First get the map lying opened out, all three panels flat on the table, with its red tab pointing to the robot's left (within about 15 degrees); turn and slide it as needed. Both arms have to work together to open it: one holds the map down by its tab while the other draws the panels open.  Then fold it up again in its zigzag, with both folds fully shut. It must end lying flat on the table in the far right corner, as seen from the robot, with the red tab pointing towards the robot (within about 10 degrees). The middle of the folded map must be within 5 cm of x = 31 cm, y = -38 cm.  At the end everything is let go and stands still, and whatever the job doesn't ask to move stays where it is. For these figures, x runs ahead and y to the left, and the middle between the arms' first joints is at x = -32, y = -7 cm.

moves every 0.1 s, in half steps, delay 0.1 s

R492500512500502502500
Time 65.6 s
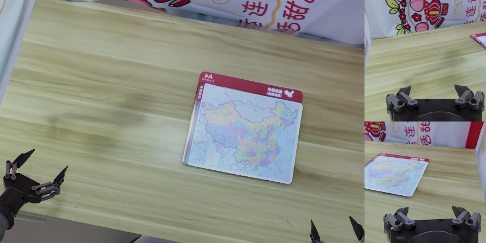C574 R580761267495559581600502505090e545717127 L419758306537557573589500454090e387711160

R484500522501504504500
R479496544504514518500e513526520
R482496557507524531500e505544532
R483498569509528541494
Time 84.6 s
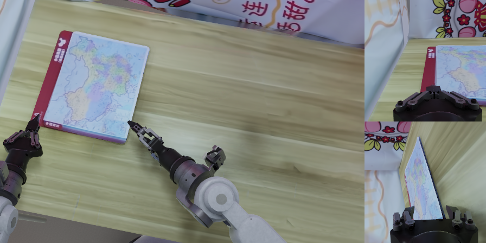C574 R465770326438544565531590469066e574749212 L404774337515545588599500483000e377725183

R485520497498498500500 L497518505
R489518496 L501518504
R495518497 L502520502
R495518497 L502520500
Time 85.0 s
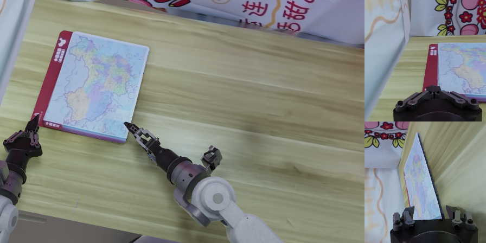C574 R463773325437544564530590469066e573749212 L403777338514545588599500484000e377726184

R496512499 L504520499
R497512497 L504520499
R499512496 L504518499
R501512496 L504522499
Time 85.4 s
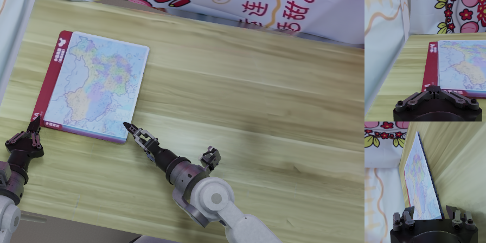C574 R462773326437543565530590469066e572749212 L403780338515544588599500484000e377726185

R501512496 L503522495
R499510496 L503520493
R499510496 L502520491
R501510496 L502520491
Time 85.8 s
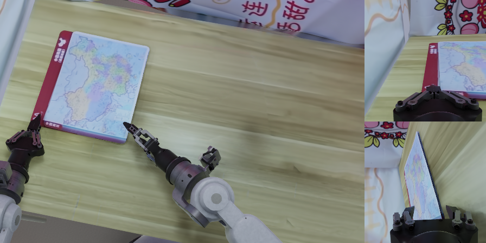C574 R462773326437543565530590469066e572749212 L403780339515543589599500483000e377727185

R502510498 L502520491
R502510498 L502520491
R502510498 L502520491
R502510498 L502520491
R501510496 L502520491
R501510496 L502520489
R502510498 L502520489
R502510498 L502520491
R501510496 L502520491
R499504494 L502520489
R496496493 L502520489
R492496493 L502520491
R487496497 L502520491
R486496501 L502520489
R486496503 L502520489
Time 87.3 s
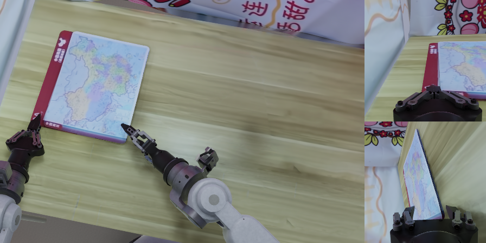C574 R461773324437544564531590468066e571750212 L403780339515543589599500483000e377727185

R495496503 L502520491
R498496502 L502520491
R501496504 L502520489
R501496504 L502520489
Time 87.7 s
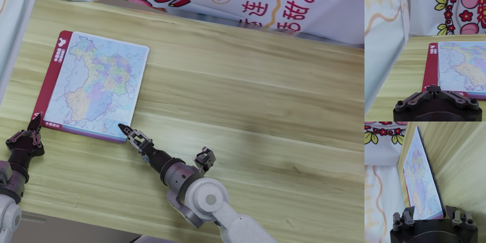C574 R459773325437544564531590468066e570750213 L403780339515543589599500483000e377727185

R501496504 L502520491
R500496502 L502520491
L502520489
L502520489
L502520491
L502520491
L502520489
L502520489
L502520491
R496498501 L502520491
R491498504 L502520489
R488500503 L502520489
R488504503 L502520491
R486504501 L502520491
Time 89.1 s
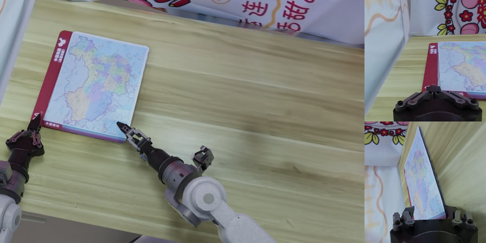C574 R458772326437544564531590468067e569751214 L403780339515543589599501484000e377727185

R484504500 L504520489494500499500
R483504496 L504520489494500499500
R487506499 L504520489
R494506501 L504520489
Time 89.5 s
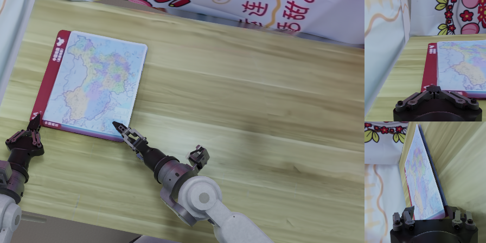C574 R456772326437544564530590469067e567751215 L402780340514543589599501484000e377727185

R498506498 L504520489
R500506498 L504520489
R500506498 L504520489
R500506498 L504520489
R500506498 L504520489
R502504498 L504520489
R502504498 L504520489
R500504498 L504520489
R500504498 L504520489
L504520489
L504520489
L504520489
R494502501 L504520489
R490502502502498500500 L504520489
